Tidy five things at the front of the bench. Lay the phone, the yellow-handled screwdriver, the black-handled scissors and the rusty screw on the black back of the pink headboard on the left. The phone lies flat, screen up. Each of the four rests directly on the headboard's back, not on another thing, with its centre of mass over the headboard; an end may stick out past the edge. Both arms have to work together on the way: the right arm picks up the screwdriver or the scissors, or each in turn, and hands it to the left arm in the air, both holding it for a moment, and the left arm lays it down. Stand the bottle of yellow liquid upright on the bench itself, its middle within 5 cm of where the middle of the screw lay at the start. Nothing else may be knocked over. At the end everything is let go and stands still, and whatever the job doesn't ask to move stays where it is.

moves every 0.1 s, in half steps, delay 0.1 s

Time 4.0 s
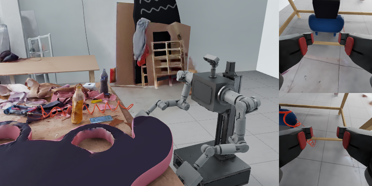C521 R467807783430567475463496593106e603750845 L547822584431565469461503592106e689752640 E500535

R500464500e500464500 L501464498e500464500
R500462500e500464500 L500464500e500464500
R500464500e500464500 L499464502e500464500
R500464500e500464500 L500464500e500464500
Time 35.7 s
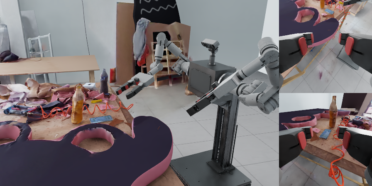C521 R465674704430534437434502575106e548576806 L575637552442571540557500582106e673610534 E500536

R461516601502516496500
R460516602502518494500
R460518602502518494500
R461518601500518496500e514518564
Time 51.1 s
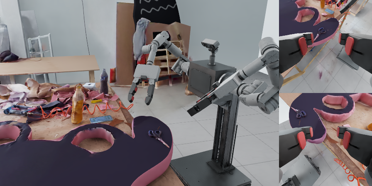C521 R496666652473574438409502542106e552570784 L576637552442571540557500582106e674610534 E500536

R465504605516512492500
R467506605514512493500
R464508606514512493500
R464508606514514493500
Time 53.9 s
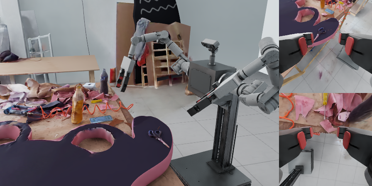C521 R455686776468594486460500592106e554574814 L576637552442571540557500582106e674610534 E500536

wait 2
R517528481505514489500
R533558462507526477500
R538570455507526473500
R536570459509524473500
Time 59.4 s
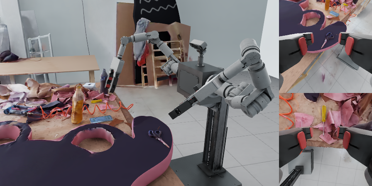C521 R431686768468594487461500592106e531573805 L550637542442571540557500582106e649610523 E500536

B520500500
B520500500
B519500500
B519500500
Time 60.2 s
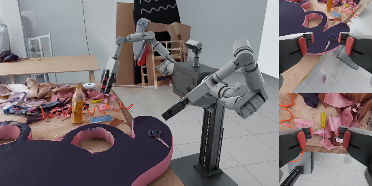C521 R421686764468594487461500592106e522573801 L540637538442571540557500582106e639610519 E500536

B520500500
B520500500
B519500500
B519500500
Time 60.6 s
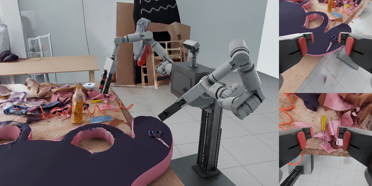C521 R417686762468594487461500592106e518573799 L536637536442571540557500582106e635610518 E500536

B519500500
B519500500
B520500500
B520500500
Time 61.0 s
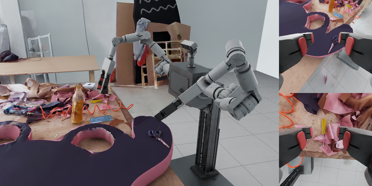C521 R413686760468594487461500592106e513573798 L532637535442571540557500582106e630610516 E500536

B520500500
B520500500
B520500500
B519500500
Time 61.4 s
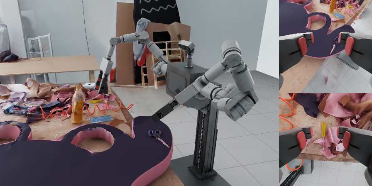C521 R408686759468594487461500592106e509573796 L527637533442571540557500582106e626610514 E500536

B519500500
B514500500
B510500500
B505500500
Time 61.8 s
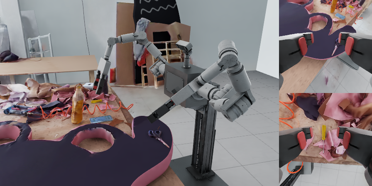C521 R404686757468594487461500592106e505573794 L523637531442571540557500582106e622610512 E500536

hold
hold
hold
R491522485501502498500
R480544470502504496500
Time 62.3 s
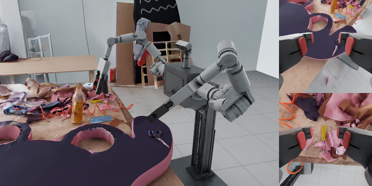C521 R403686756468594487462499592106e503573793 L522637531442571540557500582106e621610512 E500536

R478554463502504494500
R479554466503502493500
R478552465503502493500
R478552465502504494500
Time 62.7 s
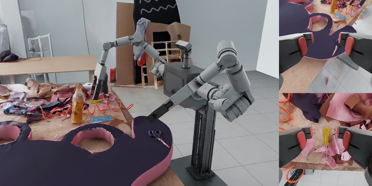C521 R398697749471595489464499593106e494577784 L522637531442571540557500582106e621610512 E500536

R491536479
R499510493
hold
hold
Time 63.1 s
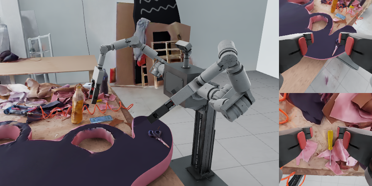C521 R396703745473596491465499593106e489581779 L523637530442571540557500582106e622610512 E500536

R501506507500500500495
R501514513500500500495
R503516514500500500492
R502516516500500500495
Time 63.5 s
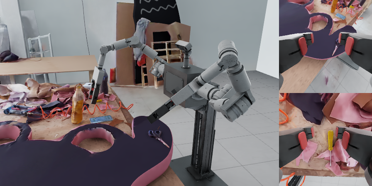C521 R396704745473596490465500594096e489581780 L523637530442571540557500582106e622610512 E500536

R502514516500500500492
R500514515500500500492
R502516516500500500492
R503514514500500500492
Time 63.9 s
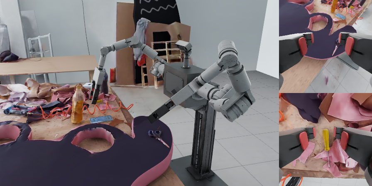C521 R396706748472596490465500593065e489581782 L523637530442571540557500582106e622610512 E500536

R501508509500500500492
R499502502500500500492
R501502503500500500492
R502500501500500500492
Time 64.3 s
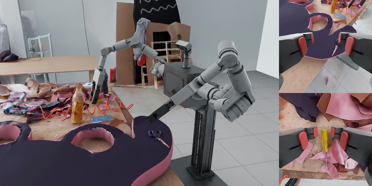C521 R396708749472596490464500593041e489581783 L523637530442571540557500582106e622610512 E500536

R501500503501500498494
R500500500500500500492
R501500498500502500496
hold
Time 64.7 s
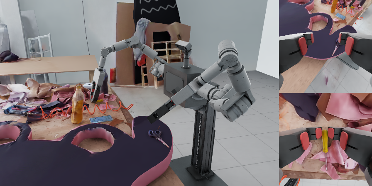C521 R396708750473596490464500593006e489582783 L523637530442571540557500582106e622610512 E500536

hold
hold
R500500500500500500506
R506478500500502500490 L497502518496502498500
R515456500 L492506536494502500500
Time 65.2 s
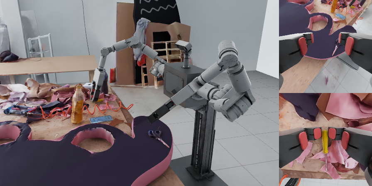C521 R397708750473596490465500594003e489581783 L523637531442571540557500582106e622610512 E500536

R527426498500506500498 L484508558489502500500
R534404497500510500498 L481510577487504499500
R542398487498514499498 L480512583488504497500
R548402473496514498498 L478512584486504496500
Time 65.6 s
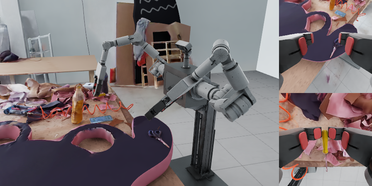C521 R403692749473596492470500595003e496575782 L520639543444575535558505581106e622610512 E500536

R556424450493520495498 L478512584486506498500
R563442433490524494498 L480512585486506498500
R566464419486526492498 L480512585486504498500
R564480414487526490498 L478510584487504499500
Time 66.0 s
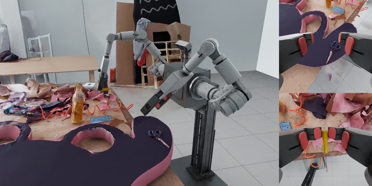C521 R415678739475596490486507599003e505568778 L516642561446579529561512578106e617604515 E500536

R562488409487526490498 L478512584487504499500e477450529
R564494408484526491498 L480512585486504498500e474442537
R561496411484526491498 L480510585487504499500
R561496406484528491498e534486460 L480512585486506498500
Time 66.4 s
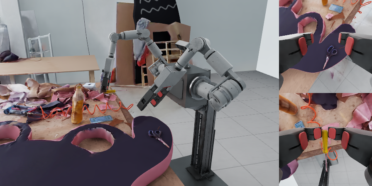C521 R429676720480597484507518598003e511565771 L511644579448582523563519575106e611594522 E500536

R560496408487528490498e537486457 L479512582486506498500
R563494407487526490498 L480512585486504498500
R562496409484526491498 L479512582487504499500
R563496407484528491498 L480514585486504498500
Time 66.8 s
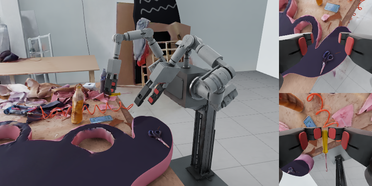C521 R442675700483596477528527592003e518562764 L507647597450585516567526570106e602583534 E500536

R561496406484528491498 L480514585486504496500
R563496407486526492498 L479512587486504498500
R563496407487526490498 L480512585486504498500e468460603
R560496408485526489498 L480514583486504498500
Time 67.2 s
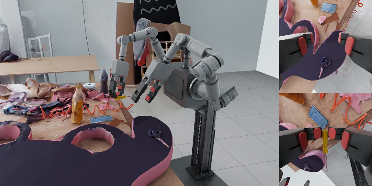C521 R457674678484594469550535579003e528561757 L502650617452587508569533565106e592573555 E500536

R562496409484526491498 L479514582487506499500
R562496409486526492498 L480514583488506497500
R554498418488524493498 L482512573488504497500
R545500434490520494498 L488514560488504497500
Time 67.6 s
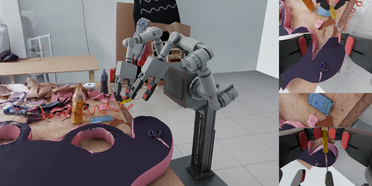C521 R468674662483591463564539566003e535561751 L498652632453588502572536559106e586569573 E500536

R536498450492514494498 L490508546492502499500
R523498466495510496498 L494506530494500500500
R511498483496506498498 L496502514
R504500495 L500502506
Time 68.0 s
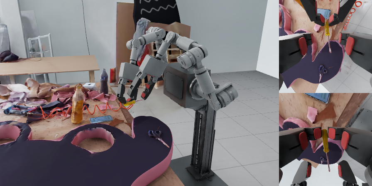C521 R475674652483590460572539558003e540561747 L496653640453588498572539557106e583570587 E500536

hold
hold
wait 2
L490518504
L481538509
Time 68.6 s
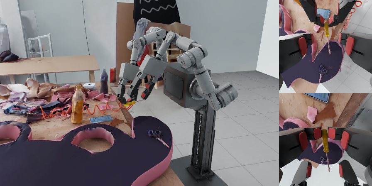C521 R475675652483590460572539557003e541561746 L495654641453588498572539557106e583570588 E500536

L478542512
L479540509
L482532506
L483528504
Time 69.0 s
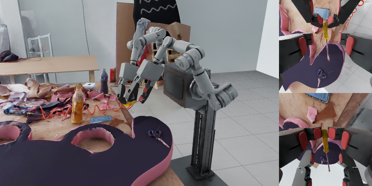C521 R475675652483590460572539557003e541561746 L492662643454589498572539557106e580572589 E500536

L484526502
L486524503
L491514501
L497504501
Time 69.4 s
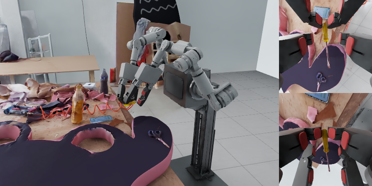C521 R475675652483590460572539557003e541561746 L489667644454589498572539557106e577574589 E500536

hold
hold
L500500500500502500460
L500500500500502500460
L500500500500500500460
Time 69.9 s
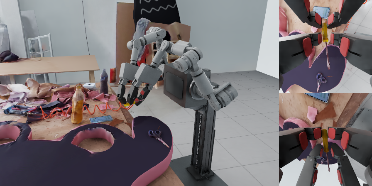C521 R475674652483590460572539557003e541561746 L488668644454589498572539557059e577574589 E500536

L500500500500500500460
L500500500500500500485
L500498500500502500485
hold
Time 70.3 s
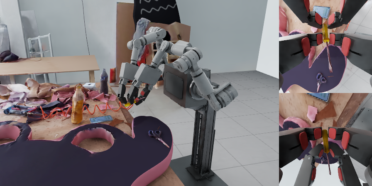C521 R476674652483590459572539557002e541561747 L488668643454589498572539557015e577574589 E500536

hold
hold
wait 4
R498500499500500500540
R498500499500500500540
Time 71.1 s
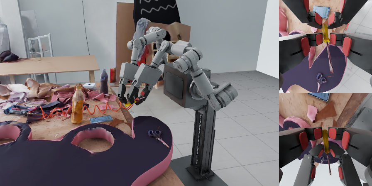C521 R476674651483590459572540557014e541561747 L488668643454589498573539556010e577574589 E500536

R500500500500500500540
R502500501500498500540
R500498500500500500540
R500498500500500500528
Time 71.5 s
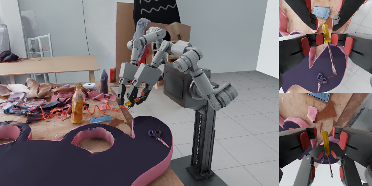C521 R475674652483590459572540557088e541561747 L488668643453589498573539556003e577574589 E500536

R500500500500500500512
hold
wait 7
R491496516 L501500477504498500498
R481492529 L503502451508498501498
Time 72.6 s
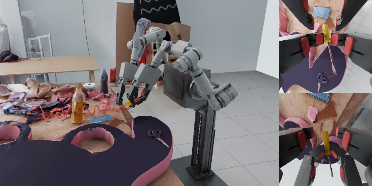C521 R475674652483590459572540557106e540561748 L488668643454589500573538557003e578574583 E500536

R475492535501496503500 L506500418514498502498
R473492534505494504500 L506498392518498503498
R466500529511486511500 L507500386518498503498
R461506525514478519500e487500499 L506500388518496503498
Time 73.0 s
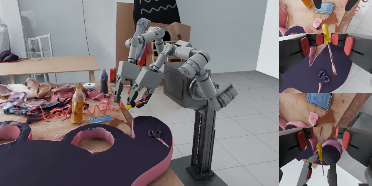C521 R470672659482590461569540561106e539560750 L490668625453588508572534561003e582575562 E500536

R464510518517476522500 L506500386521496502498
R467512512517476522500 L506500386519498501498
R469512507517474522500 L506500381518498503498
R469514507517474522500 L508500382520496504498
